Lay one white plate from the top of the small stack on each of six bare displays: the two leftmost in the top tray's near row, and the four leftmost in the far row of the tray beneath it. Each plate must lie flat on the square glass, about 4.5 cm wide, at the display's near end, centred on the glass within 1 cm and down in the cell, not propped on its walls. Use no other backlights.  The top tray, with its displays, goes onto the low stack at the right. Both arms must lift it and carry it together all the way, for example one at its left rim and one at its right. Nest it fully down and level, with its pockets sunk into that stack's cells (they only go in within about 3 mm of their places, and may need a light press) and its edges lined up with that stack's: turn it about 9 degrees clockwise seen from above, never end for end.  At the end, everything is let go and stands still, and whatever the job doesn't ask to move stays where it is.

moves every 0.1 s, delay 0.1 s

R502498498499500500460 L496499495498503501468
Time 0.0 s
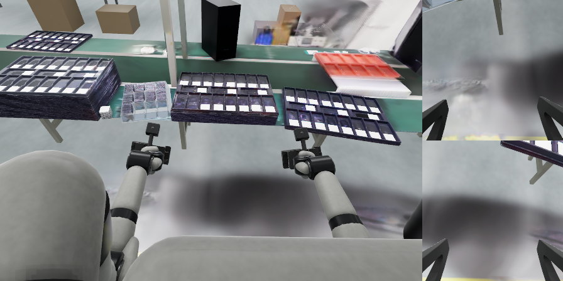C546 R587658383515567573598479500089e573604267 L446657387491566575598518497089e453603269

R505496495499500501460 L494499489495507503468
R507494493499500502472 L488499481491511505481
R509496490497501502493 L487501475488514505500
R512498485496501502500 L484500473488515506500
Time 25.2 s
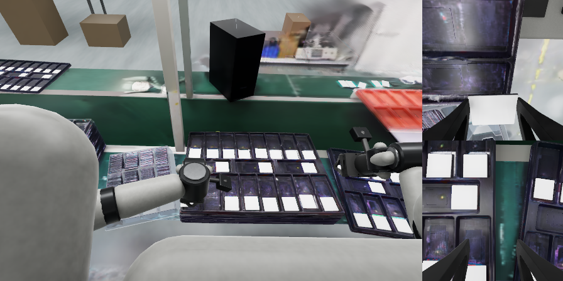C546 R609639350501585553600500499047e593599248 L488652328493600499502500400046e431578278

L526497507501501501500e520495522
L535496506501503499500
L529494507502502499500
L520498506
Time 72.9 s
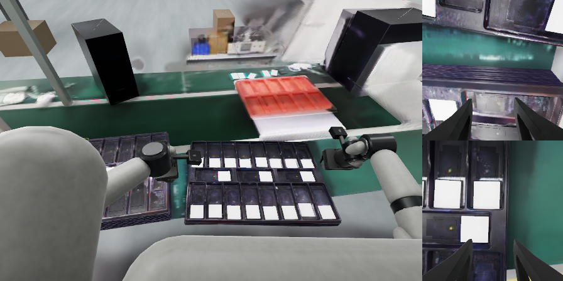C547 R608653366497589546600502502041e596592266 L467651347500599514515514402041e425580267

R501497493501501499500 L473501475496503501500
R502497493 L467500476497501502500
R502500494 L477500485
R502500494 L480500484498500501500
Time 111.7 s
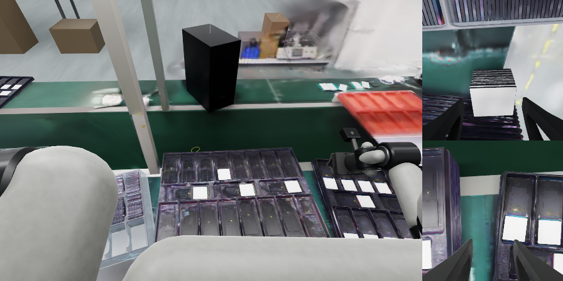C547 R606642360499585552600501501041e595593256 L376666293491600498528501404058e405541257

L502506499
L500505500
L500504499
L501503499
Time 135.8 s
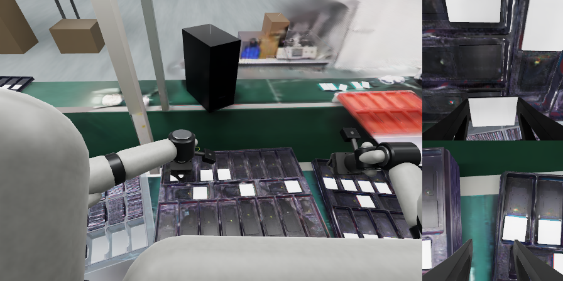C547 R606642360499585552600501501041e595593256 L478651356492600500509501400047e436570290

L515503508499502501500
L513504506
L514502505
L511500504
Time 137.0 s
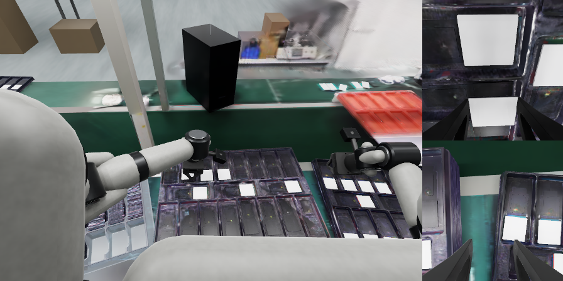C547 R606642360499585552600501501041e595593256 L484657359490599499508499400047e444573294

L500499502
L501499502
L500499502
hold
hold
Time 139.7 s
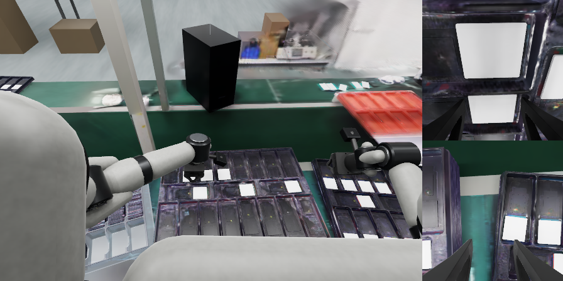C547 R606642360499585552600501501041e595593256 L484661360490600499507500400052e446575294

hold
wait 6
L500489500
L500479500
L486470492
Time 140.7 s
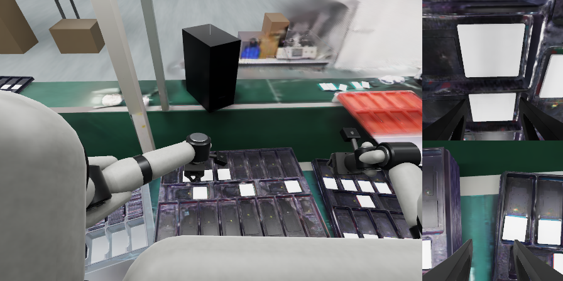C547 R606642360499585552600501501041e595593256 L485659360491600500507501400052e444574293

L471467484499498500500
L460482478499497501500
L459497478499497502500
L463504476498497501500
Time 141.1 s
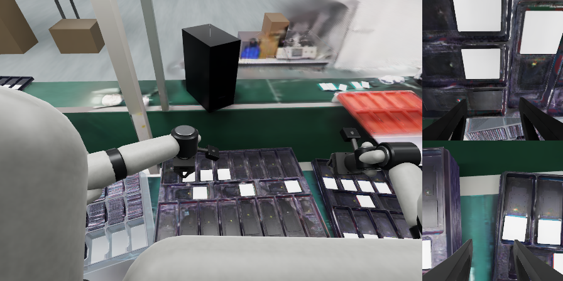C547 R606642360499585552600501501041e595593256 L475648355491600501508502400052e433568290

L477503483
L476500486
L474499485500498499500
L467501479
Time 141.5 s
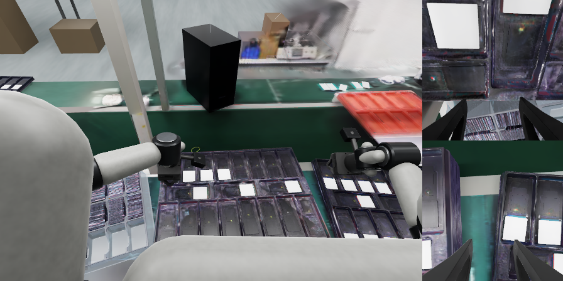C547 R606642360499585552600501501041e595593256 L466649348491600500510501401052e425565284

L474502484
L476502484499498501500
L476499484
L467500479500498500500
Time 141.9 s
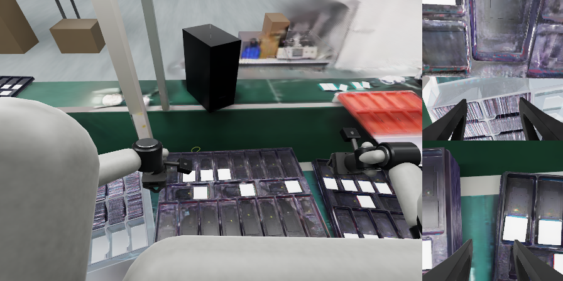C547 R606642360499585552600501501041e595593256 L455649342491600500512501401052e419562277

L474501484
L477502484499498500500
L477500483
L467500478499498500500
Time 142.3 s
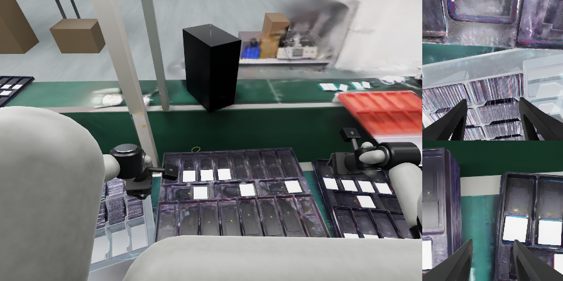C547 R606642360499585552600501501041e595593256 L446650336491600500514501401052e413557271

L474501484
L477501485499498500500
L477500484
L465500478499498501500
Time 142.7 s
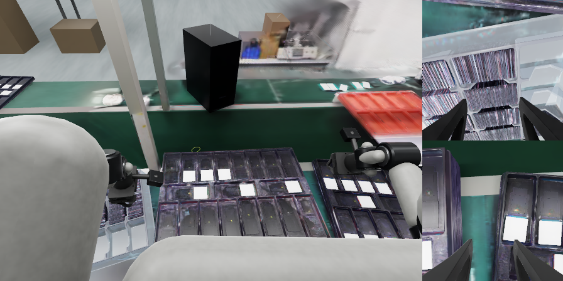C547 R606642360499585552600501501041e595593256 L436650330492600499516501401052e409551266

L475500484
L477500485500498500500
L476500484501498499500
L464500478499497501500
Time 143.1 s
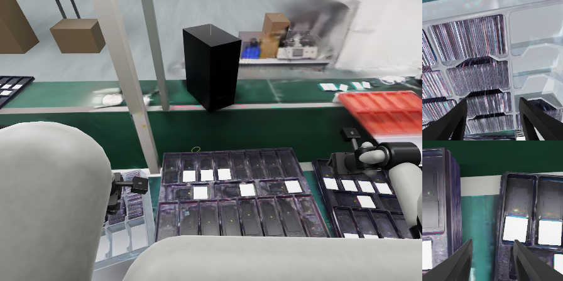C547 R606642360499585552600501501041e595593256 L426650323492600500518501402052e407544262

L475499485
L476499486
L475500484500499500500
L467500478499497500500
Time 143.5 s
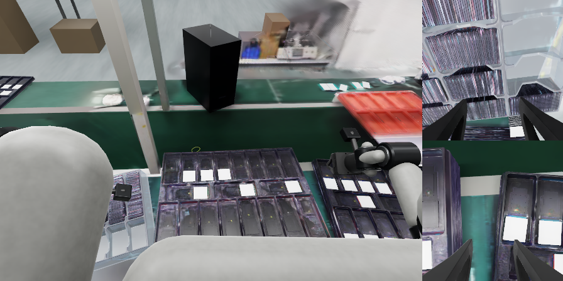C547 R606642360499585552600501501041e595593256 L416650318492600500520501402052e406537259

L475500483
L477500483
L475501482500498500500
L467501475499497500500
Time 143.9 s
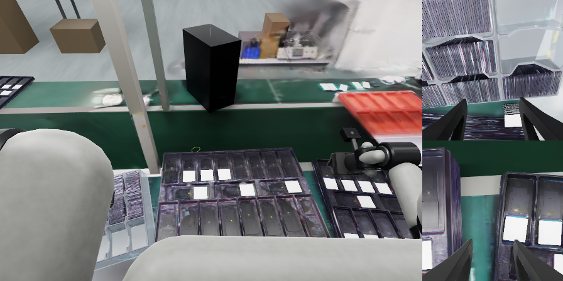C547 R606642360499585552600501501041e595593256 L406650312492600500522501402052e406531258

L475500482
L478500484499498500500
L476501483
L468502476499497500500
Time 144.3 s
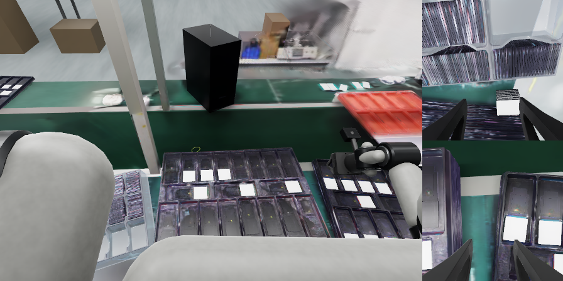C547 R606642360499585552600501501041e595593256 L396650306492600499524501403052e406528257

L476500482499497501500
L480504485
L478509484500499499500
L472511480
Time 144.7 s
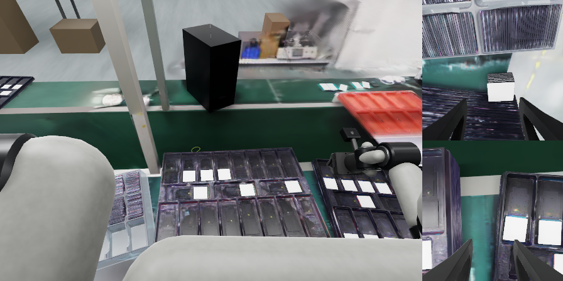C547 R606642360499585552600501501041e595593256 L383652298491600498526501403052e406527256

L483508487499498500500
L494512495
L498515500
L499517499
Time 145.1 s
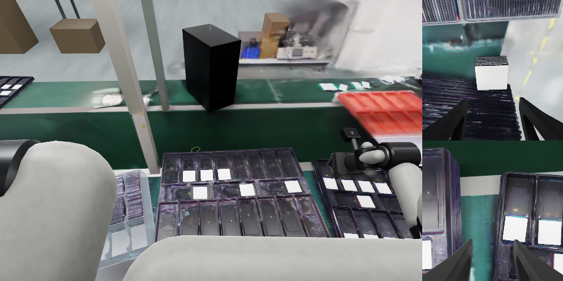C547 R606642360499585552600501501041e595593256 L378655294490599497528500404052e406530256

L499514498
L499510500
L499508501
L500508501
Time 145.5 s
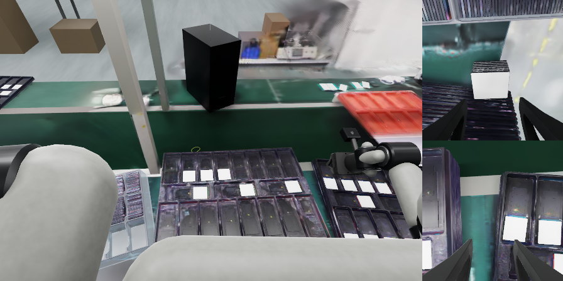C547 R606642360499585552600501501041e595593256 L377660293491600497528500404052e405535257

L501508501
L502508502
L501507501
L501504501
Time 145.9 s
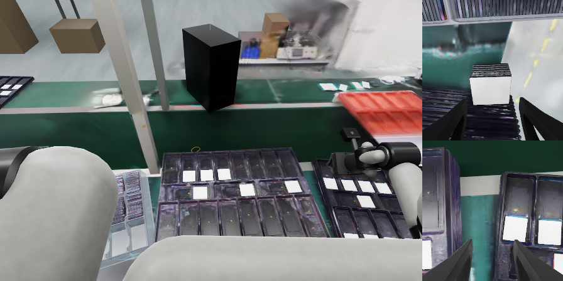C547 R606642360499585552600501501041e595593256 L377663293491600497528500404052e405538257

hold
hold
L501500502
hold
hold
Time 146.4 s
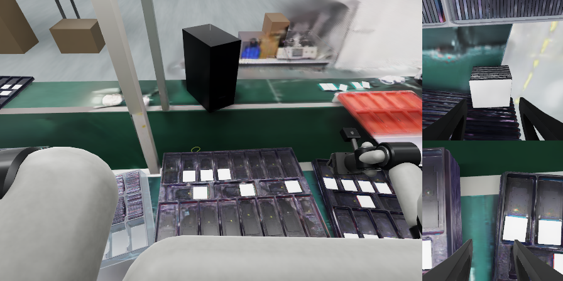C547 R606642360499585552600501501041e595593256 L377664293491600497528500404052e405539257

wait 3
L500504500500500499507
L500508501501500499507
L501509500
L502509498
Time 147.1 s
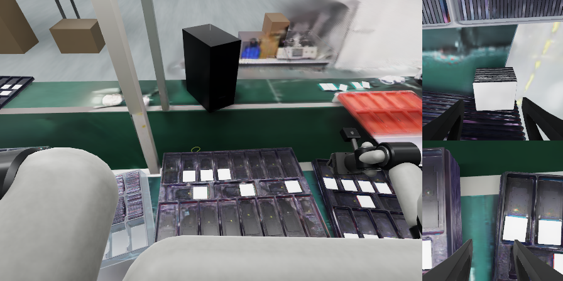C547 R606642360499585552600501501041e595593256 L377666294492600498528500404058e405541257

L501507500
L499507500
L500505500
L501504499
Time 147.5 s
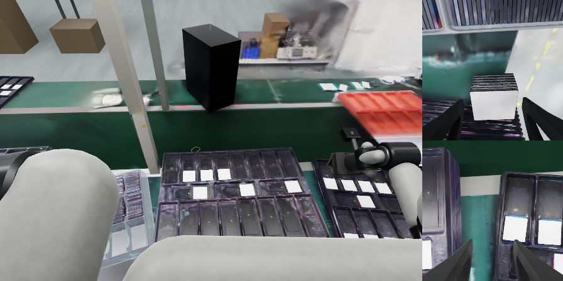C547 R606642360499585552600501501041e595593256 L377669294492600498528501404058e405543257

L501504500
L500503500
hold
hold
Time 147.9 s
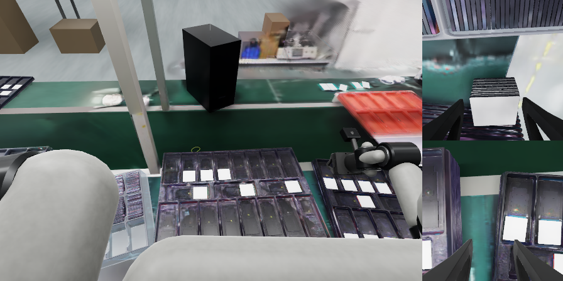C547 R606642360499585552600501501041e595593256 L377670294492600498528501404058e405545257

hold
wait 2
L499499499500500500485
L499499499500500500485
L500500499500500500492
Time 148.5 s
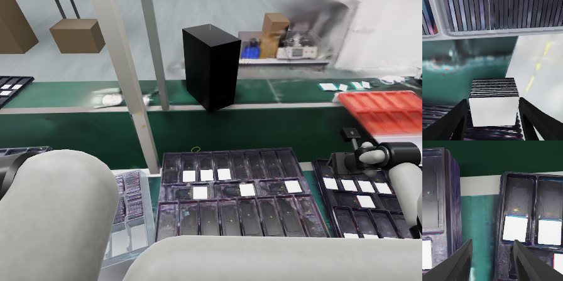C547 R606642360499585552600501501041e595593256 L377670294492600498528501404049e405545257

hold
hold
hold
L500500500500500500507
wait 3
L500489500
L501479500
L505462505
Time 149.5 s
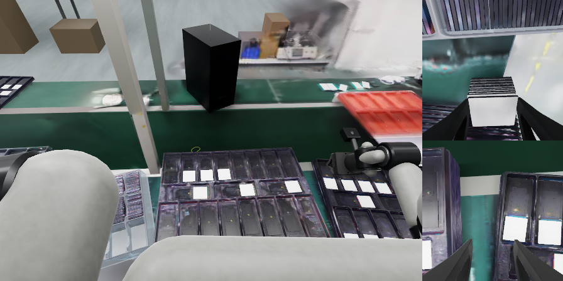C547 R606642360499585552600501501041e595593256 L378669293492600498527500404047e405542257

L508451512
L515462519
L521478522501501502500
L532491520
